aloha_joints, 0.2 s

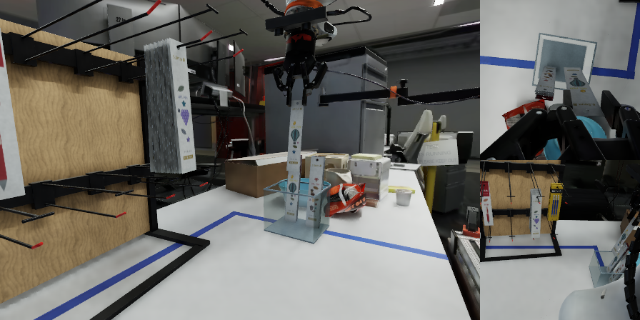R joints -15 -12 -16 -128 6 111 52, 412 -212 329, -1 18 -98, 100 9 1, 33. Camera 191 398 267, 54 -83 -13, -84 -54 -2
[-0.263, -0.208, -0.275, -2.227, 0.105, 1.931, 0.909, 0.38]

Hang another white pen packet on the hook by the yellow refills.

[-0.237, -0.313, -0.239, -2.275, 0.024, 1.877, 0.786, 0.00]
